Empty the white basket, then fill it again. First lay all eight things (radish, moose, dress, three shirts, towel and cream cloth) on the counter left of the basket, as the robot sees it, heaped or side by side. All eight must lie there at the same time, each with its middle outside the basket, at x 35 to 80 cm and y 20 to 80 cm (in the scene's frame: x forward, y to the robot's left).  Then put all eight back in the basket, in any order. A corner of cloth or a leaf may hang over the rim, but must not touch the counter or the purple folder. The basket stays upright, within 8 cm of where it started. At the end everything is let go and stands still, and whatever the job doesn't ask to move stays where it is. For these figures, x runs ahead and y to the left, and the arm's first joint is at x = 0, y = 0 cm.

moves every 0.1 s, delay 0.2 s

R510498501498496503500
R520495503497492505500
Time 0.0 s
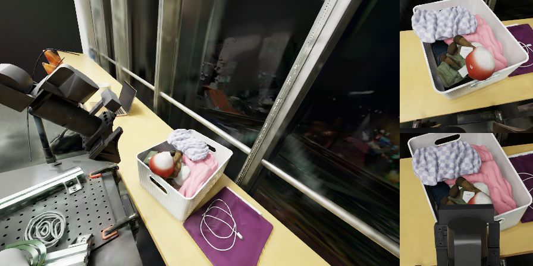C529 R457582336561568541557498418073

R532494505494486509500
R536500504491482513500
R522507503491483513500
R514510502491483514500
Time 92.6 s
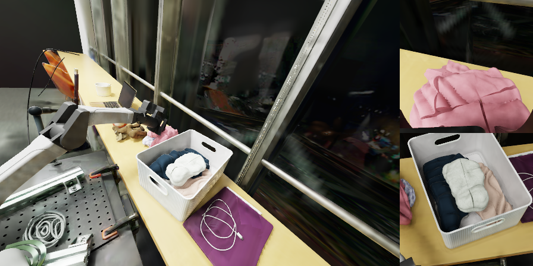C529 R468621441542554573587500450058

R508415499513500493500
R508422499512500493500
R512410494514500493500
R512421493512500493500
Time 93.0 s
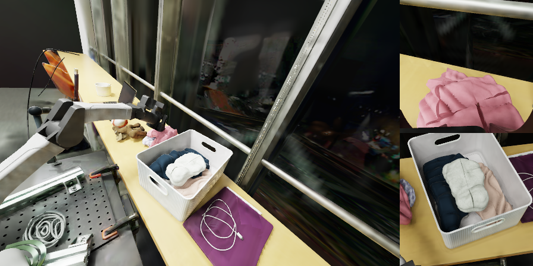C529 R467614440543552574587500450058

R511427495511500493500
R516430486509500495500
R520433475507499496500
R524434464504499498500
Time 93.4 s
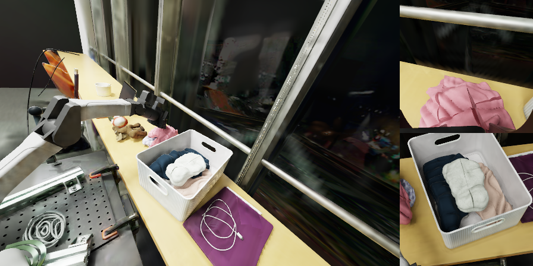C529 R470607438545550574586500448058

R520437472505499496500
R512444482506498496500
R507451482505496497500
R508454476503495498500
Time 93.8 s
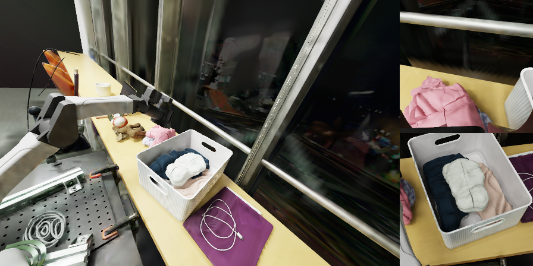C529 R478601429546552572584501445058

R512451467502495498500
R514449470503497497500
R519451466503498497500
R518456465502497497500
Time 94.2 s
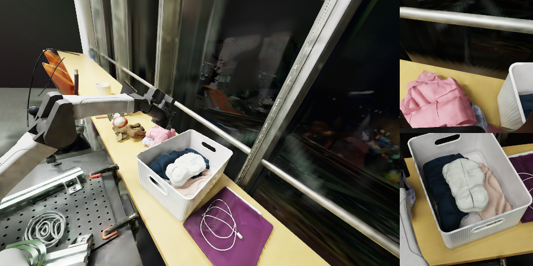C529 R480600422543557570585502447058

R516459464501496498500
R511458472502496497500
R512459470503496497500
R513458469503496497500
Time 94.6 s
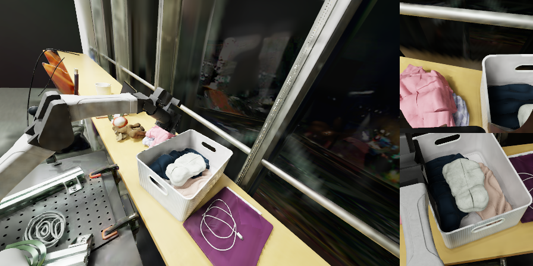C529 R487599411542561567584502445058

R516457465503495496500
R514458472504496495500
R515461471503496495500
R514464471503496496500
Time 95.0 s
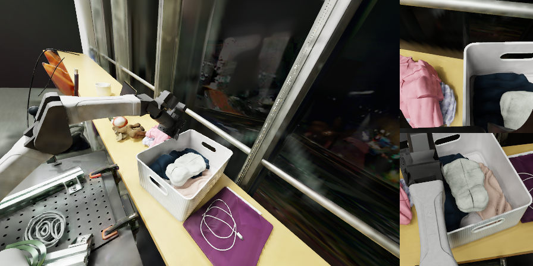C529 R492600400540566564583503445058

R515467468502495496500
R513464475504496495500
R516465473504496494504
R517467472504496494500
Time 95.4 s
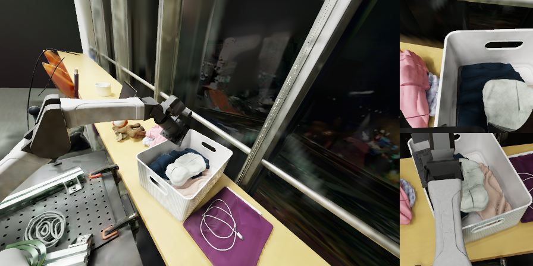C529 R497602390537570561583504445058

R518470469503495495500
R514469475503496494500
R516471474503496494500
R517473476504496493500
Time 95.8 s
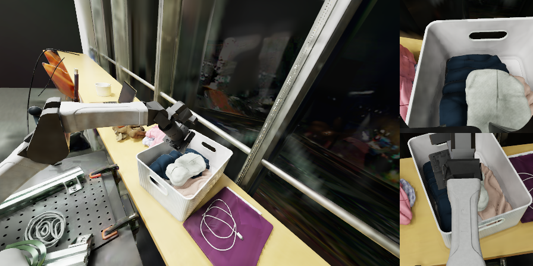C529 R502603380536573559583504444061

R517474477504495494500
R518476477504496494500
R513475485504496494500
R512476491505496493500
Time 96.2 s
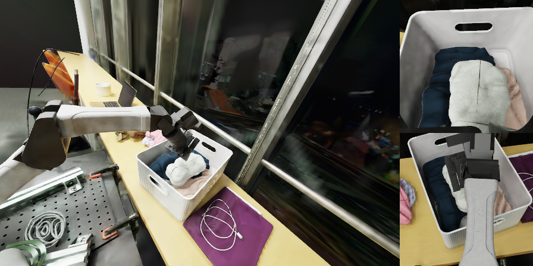C529 R507604370535574558583504444061

R510477495505495493500
R510478495505495493500
R511479493504497493500
R512480492504497494500
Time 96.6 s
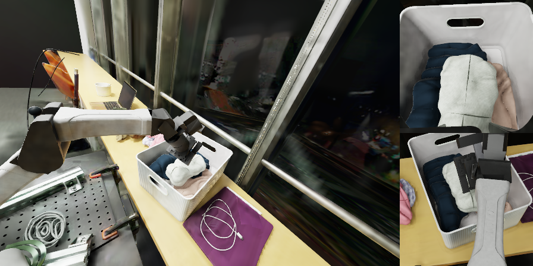C529 R509604365534574558583504445061

R510481494504497494500
R509482495504497494500
R510482496504497494500
R509483497504497494500
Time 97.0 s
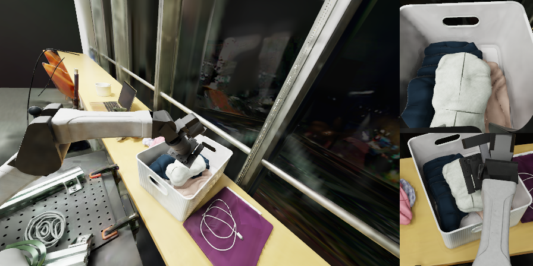C529 R511604362535574558583504445061

R508483499504497494500
R507483501504497494500
R506483502504497495500
R506482503504497495500
